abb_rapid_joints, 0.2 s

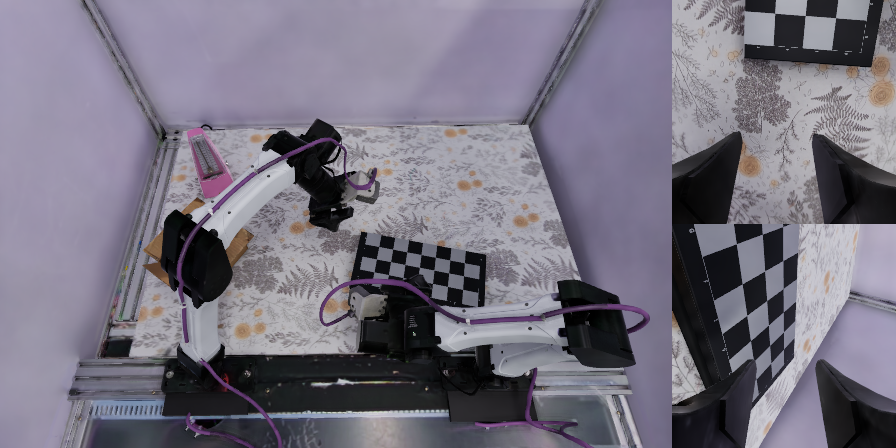R joints 84 75 40 -47 57 -3, 161 -149 124, 85 -2 -53, 52 -12 84, 47. L joints -36 112 106 -68 29 59, 313 18 179, -7 -55 -83, -99 15 -1, 52. Camera -169 14 958, 51 1 -86, 0 -100 -1
T_ROB_R: MoveAbsJ [83.7,74.9,39.6,-47.5,57.2,-2.8], vmax, fine, tool0;
T_ROB_R: g_MoveTo 46.8;
T_ROB_L: MoveAbsJ [-35.7,111.9,106.4,-67.6,29.4,58.8], vmax, fine, tool0;
T_ROB_L: g_MoveTo 51.6;

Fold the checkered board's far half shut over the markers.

Stop;
